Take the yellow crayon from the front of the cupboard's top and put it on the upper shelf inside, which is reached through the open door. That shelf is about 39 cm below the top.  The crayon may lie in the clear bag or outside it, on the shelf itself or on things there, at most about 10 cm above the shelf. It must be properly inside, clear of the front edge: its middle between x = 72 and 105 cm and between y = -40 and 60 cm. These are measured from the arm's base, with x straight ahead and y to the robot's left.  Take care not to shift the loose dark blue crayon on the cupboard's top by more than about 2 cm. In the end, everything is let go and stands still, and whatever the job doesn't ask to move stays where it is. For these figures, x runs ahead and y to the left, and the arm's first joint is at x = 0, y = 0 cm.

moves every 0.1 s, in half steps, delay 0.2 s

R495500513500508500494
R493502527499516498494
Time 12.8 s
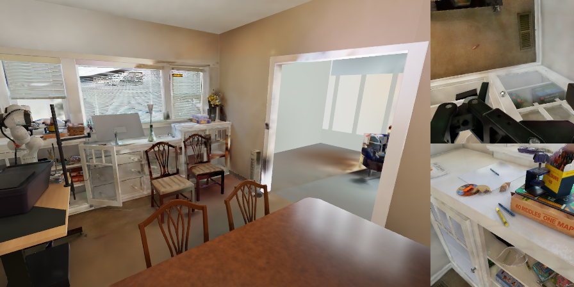C515 R001632784481597487412477458088e081565693

R485502558499534498489
R476502583500548496493
R469502611499562494489
R461502628497572493494
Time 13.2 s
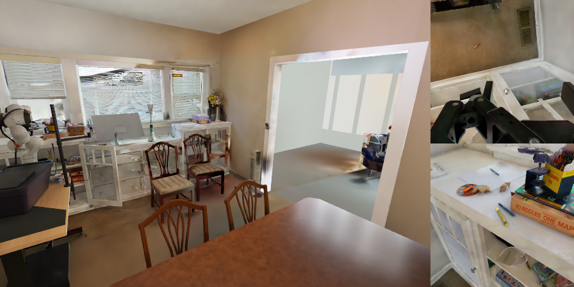C515 R000633789479597489408477469074e077563695

R455504637495578494490
R452506641493580494494
R451506643493580494490
R449506644493580494493
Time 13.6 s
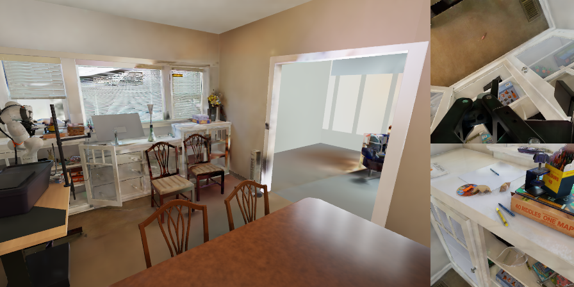C515 R000634807480598497402480505062e066556704

R449506644495582494489
R449508644495582494494
R453510647495580494490
R457512647496580491494
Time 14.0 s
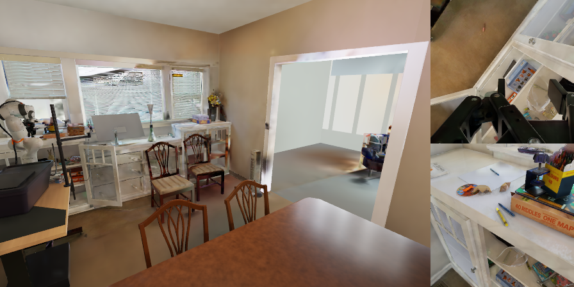C515 R000635826483598503412483544049e054550718

R458514649496580491488
R458516649496580491493
R456520650497580493488
R456522650497582493494
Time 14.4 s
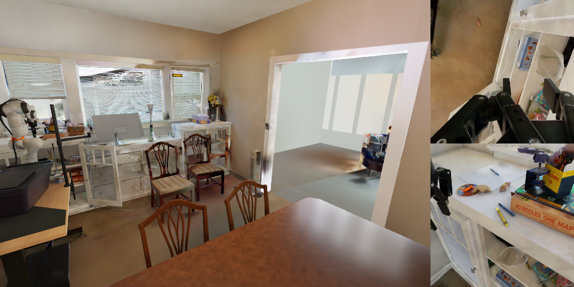C515 R000637843488599507432487573040e047548734

R458526640498576495490
R460526630498570495494
R468526607498558495500
R474522587498548495500
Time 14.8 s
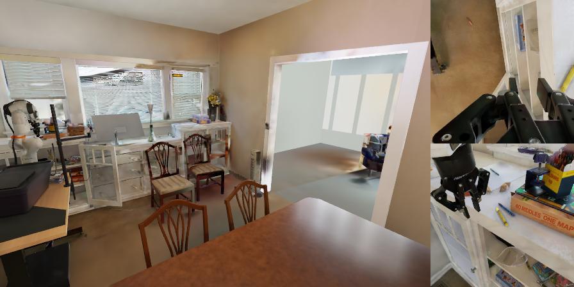C515 R000642864495599510469489595024e041551755

R482516561496536495500
R484510542496528495500
R490504526496520495500
R494500516498514496500
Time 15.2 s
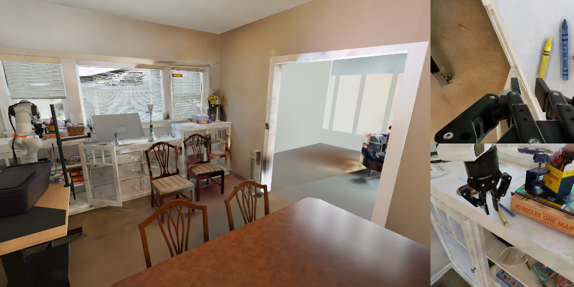C515 R000646875498599510489490599024e038555767

R497498508498508496500
R502496504498506496500
R503494503499504494500
R503494501499504494500
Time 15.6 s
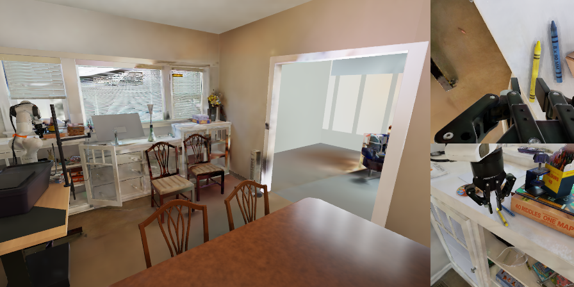C515 R000647877498600509494491599024e037557770

R503496501
hold
hold
hold
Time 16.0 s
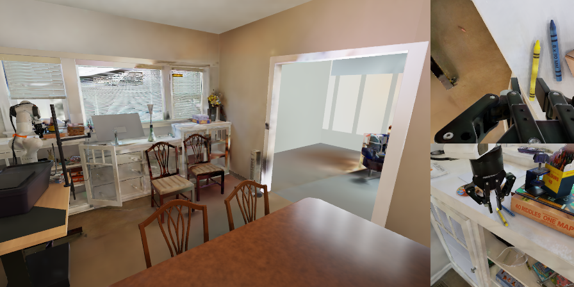C515 R000646877500600509495491599024e037557770

hold
hold
hold
hold
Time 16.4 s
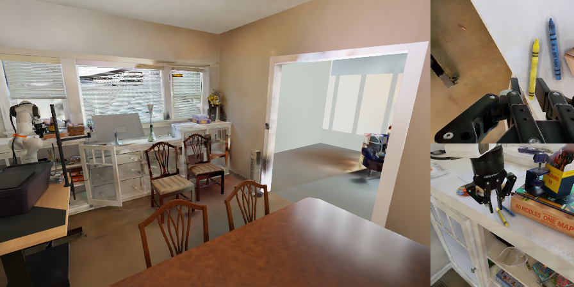C515 R000646877501600509496491600024e037557771

hold
R500500504
R498500510
R497500512
R496504515
R495508518
R494510516
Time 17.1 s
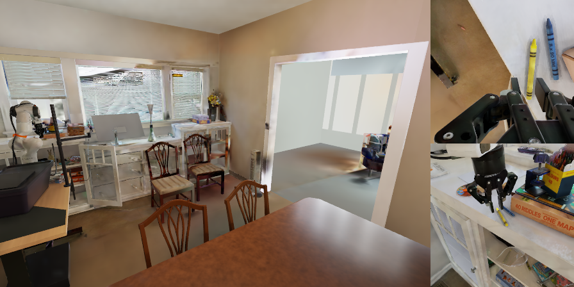C515 R000646878501600509496491599024e036558771

R496512515
R495514513
R497512512
R496514511
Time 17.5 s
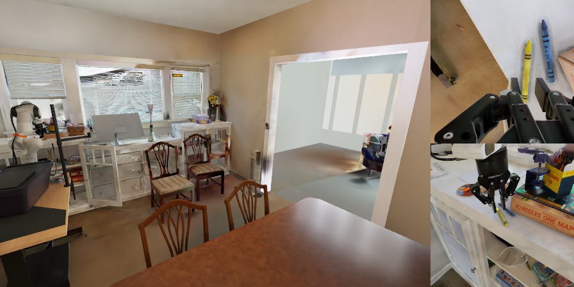C515 R000648880501600509496491600024e036559774

R496516511
R495514509
R495516509
R495518509
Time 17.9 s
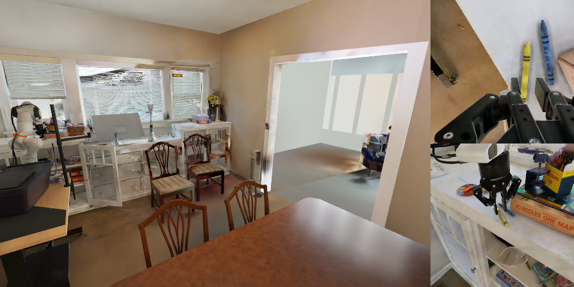C515 R000650881501600508496492600024e035560775

R495516509
R495516509
R495518509
R493518510
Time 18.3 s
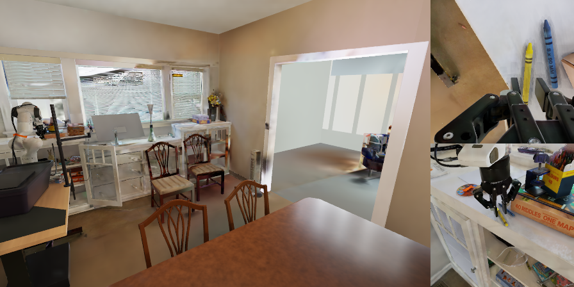C515 R000652881502600507496493600024e035561776

R495520509504500505500
R494522507504500505500
R496524506504500505500
R495524504
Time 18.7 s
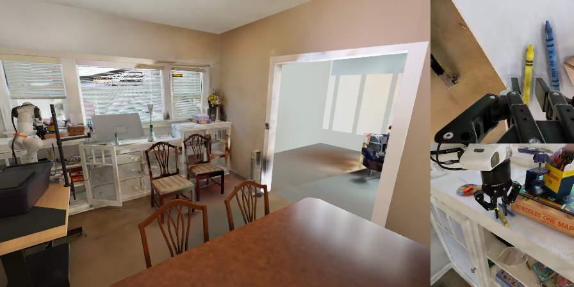C515 R000654882502600507496493600024e035561777

R497524503
R498524501
R498528501
R498534501
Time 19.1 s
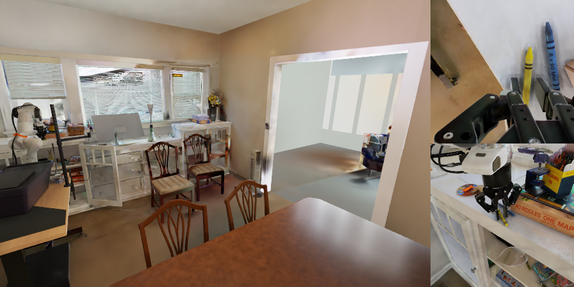C515 R000655882501600507496493600025e034562778

R500500500500500500500
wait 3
R500502500
R500504500
R500504500500500500475
R500504500500500500475
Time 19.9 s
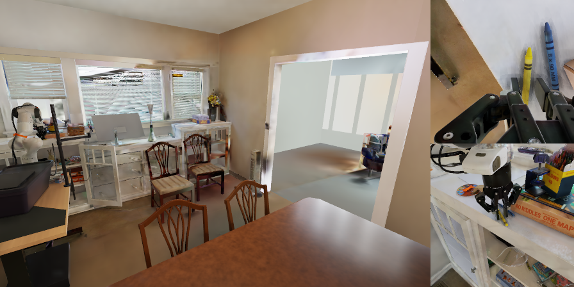C515 R000655882502600507496493600025e034562778

R500504500500500500479
R500504500500500500490
R500504500500500500493
R500504500500500500493
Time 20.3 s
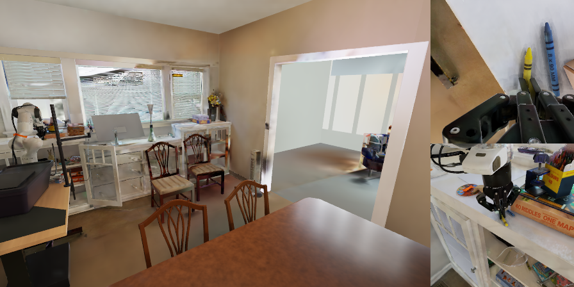C515 R000655882502600507496493600007e034562778

R500504500500500500493
R500504500
R500504500
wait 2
R502490499
R501476497
R504462494
R505448491
R505452491
R504460489
R504470489
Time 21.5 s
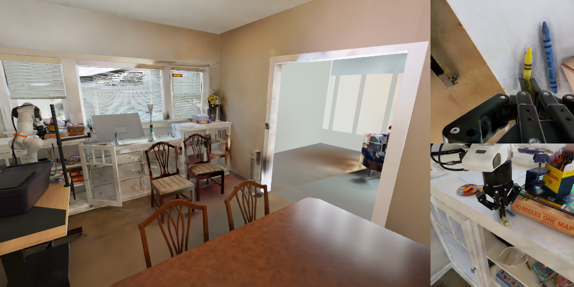C515 R000653882502600507496493600007e034562777

R504476489
R502478490
R502478490
R502480490
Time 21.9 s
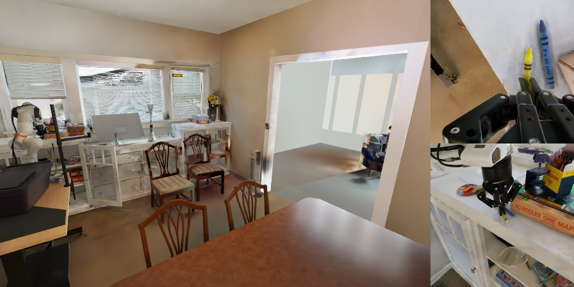C515 R000652882502600507496493600007e034561777

R501486493
R499492494
R498500495
R498506496
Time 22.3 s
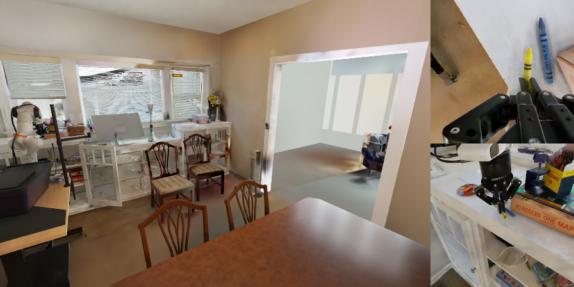C515 R000648882502600508496492600007e035560775

R499506498
R502506499
R500506500
R500504500
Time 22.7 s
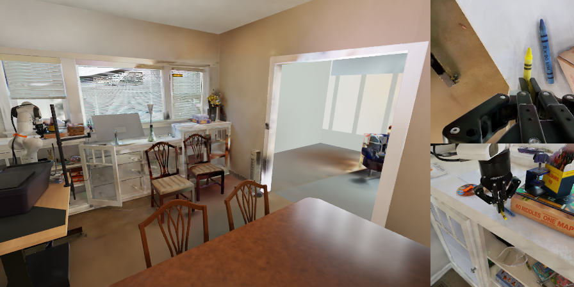C515 R000648881502600507496493600007e035560775

hold
hold
hold
hold
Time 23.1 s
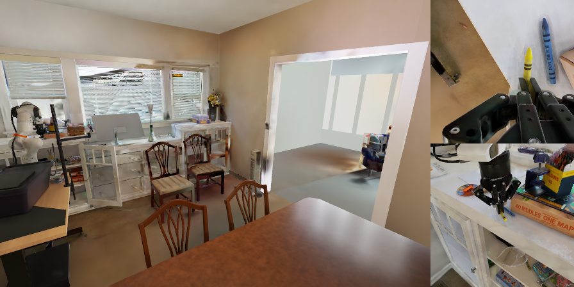C515 R000649881502600507496493600007e035560775

R510494493503498503493
R522490486505498502493
R549488469511496504493
R576486454515494504493
R599510442520492504493
R616536432524490504493
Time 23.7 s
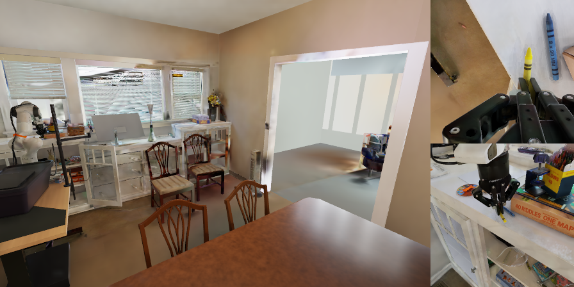C515 R000648879500600509494491599007e037557770

R611582434527488505493
R601618441528488505493
R578646458528488505493
R558658473528486505493
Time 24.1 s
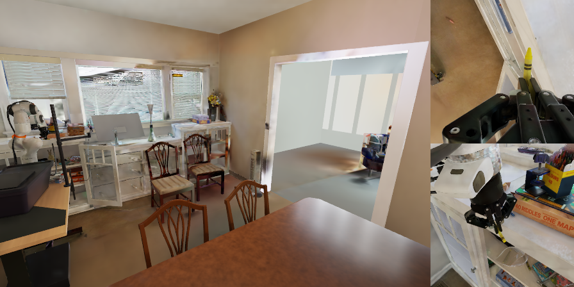C515 R000657873497598521489479597007e042552760

R538662496528484503493
R519664513528484505493
R500666533527486505493
R482666543526486508493
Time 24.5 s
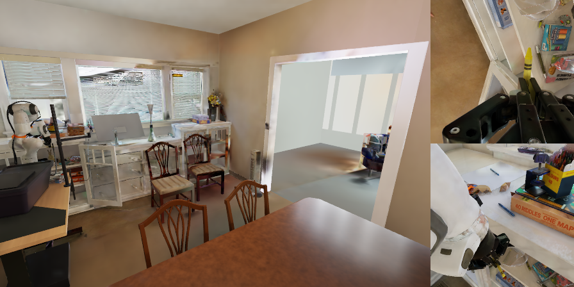C515 R003681870493594535483465592007e042554763

R473626537517490508493
R461626551518488505493
R455630571521486503493
R451644590526484504493
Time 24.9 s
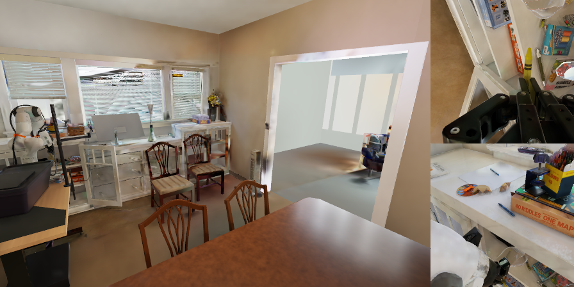C515 R004701873488589544480455587007e033564779

R447662601527484505493
R442668614526484504493
R440666624526484504493
R437648628519486502493
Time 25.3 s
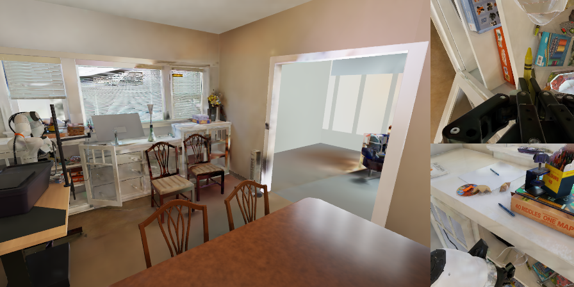C515 R000719884484583553477444580007e018583791

R434632625511488504493
R437610612507492506493
R448596603502496505493
R460584582e544602548
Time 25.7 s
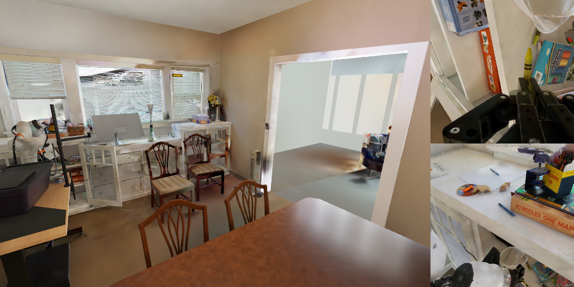C515 R000735898482579559473439574007e011604801

R465578562
R470568540
R474562525
R478552514
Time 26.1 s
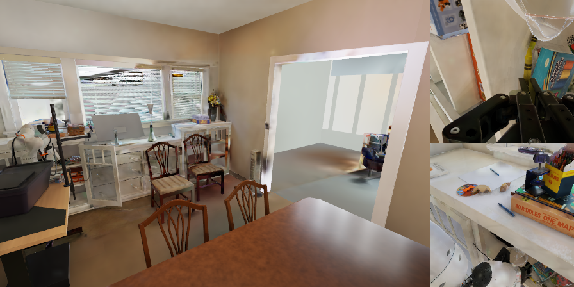C515 R000743910481578560472437573007e015616806

R482544508
R485536505
R487530501495500504493
R488526499495500504493
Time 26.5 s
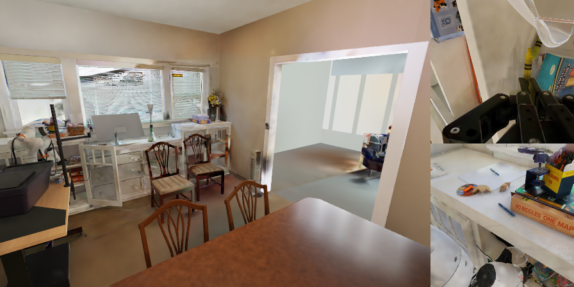C515 R000748912480577560472437572007e016621808

R488524499495500504493
R488524497495500502493
R488524497495500502493
R489522496
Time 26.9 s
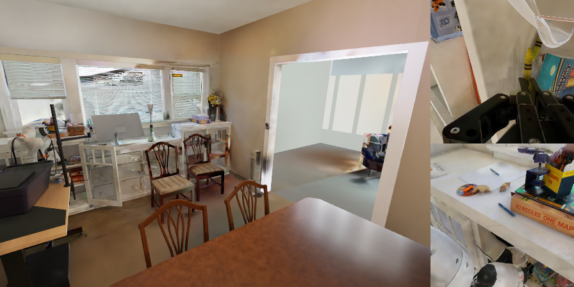C515 R000748913480577560473436572007e016623808

R495516498
R497508499
hold
hold
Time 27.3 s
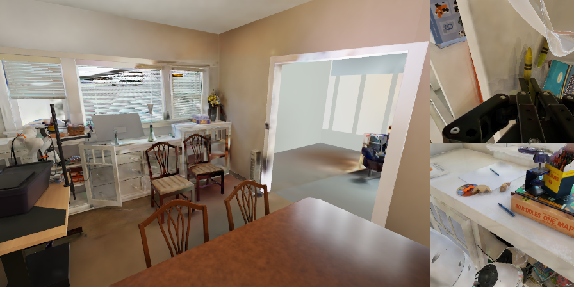C515 R000751912479578559474437573007e017624809

hold
hold
hold
hold
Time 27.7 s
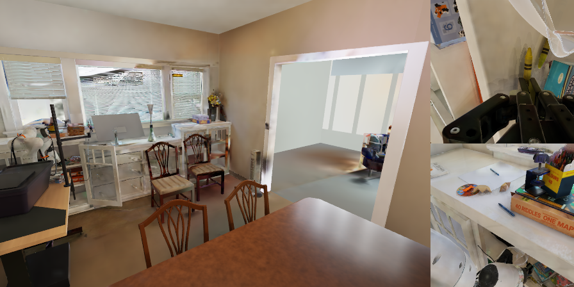C515 R000751913479578559473437573007e018625809

hold
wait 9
R501496502500502500514
R499492507500502500512
R504482498500500500515
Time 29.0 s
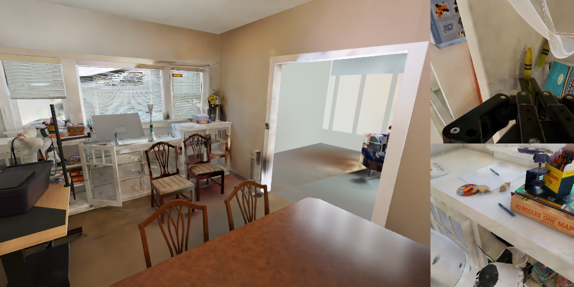C515 R000751913479578559473437573007e018624809

R507478486500500500505
R516460462498500501515
R522442442500500500512
R531418413497500499540
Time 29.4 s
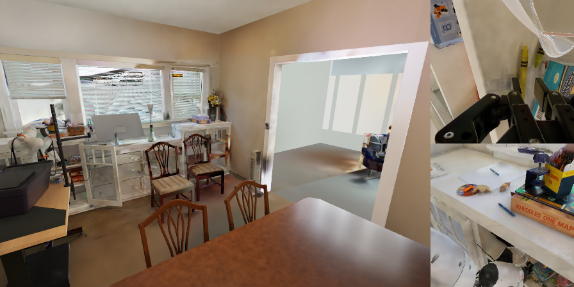C515 R000750912479578558473438574026e017621808

R536404391497500497540
R540402381493502499540
R541402378492502497540e504356450
R535416394492502497533e512376455
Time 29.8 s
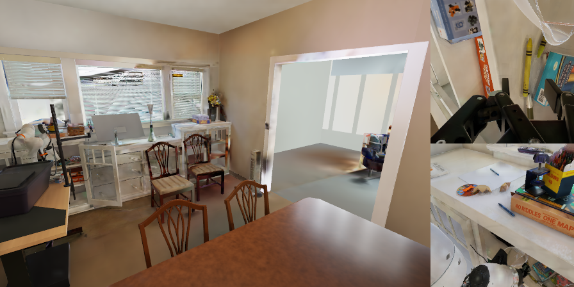C515 R000741901480580557472439575055e016609805

R531428413495500498523
R520444438497500499513
R515458460
R509472481
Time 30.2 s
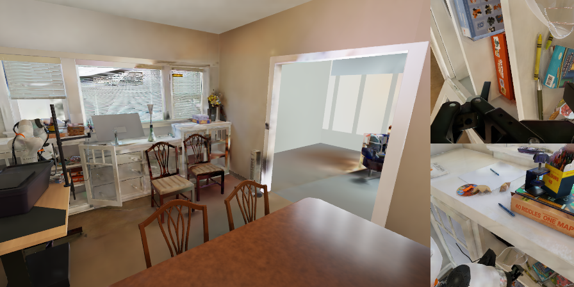C515 R000732887481583553473444578088e017596800

R504478494
R501482502506498499500
R499484507506498499500
R497484508506498499500
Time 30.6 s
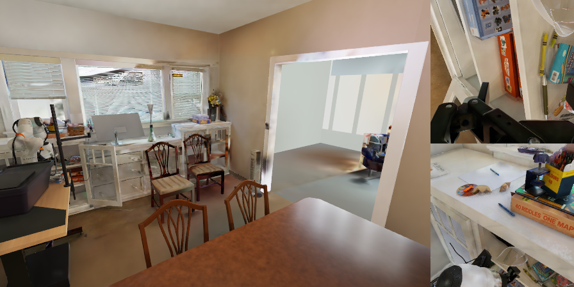C515 R000730884481584551473445579088e018591799

R498484510506498499500
R497484508506498499500
R498490505
R498494501
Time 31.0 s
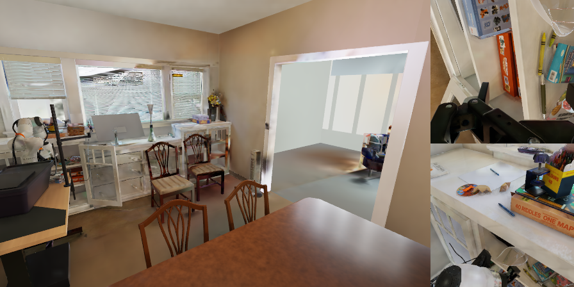C515 R000729885481583553472444578088e018591798

hold
hold
hold
hold
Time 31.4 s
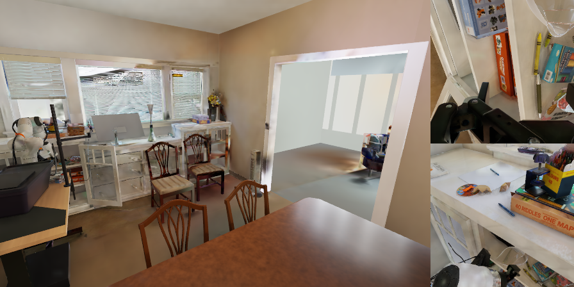C515 R000728885481582553471443577088e017591798

hold
hold
hold
hold
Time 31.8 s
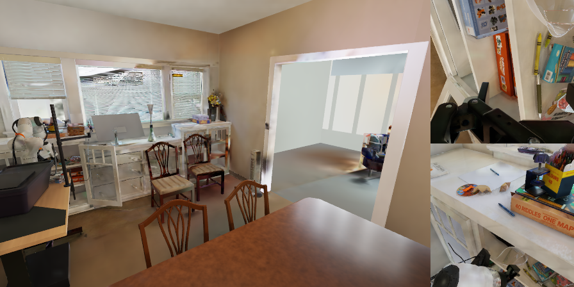C515 R000728885481582553471443577088e017591798

hold
hold
hold
hold
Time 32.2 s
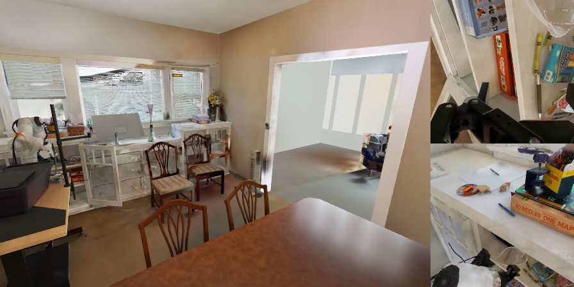C515 R000728885481582553471443577088e017591798

hold
hold
hold
hold
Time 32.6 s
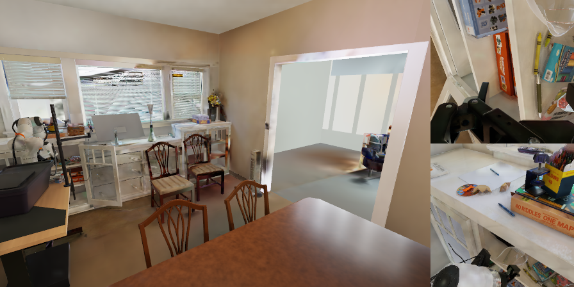C515 R000728885481582554471443577088e017591798

done
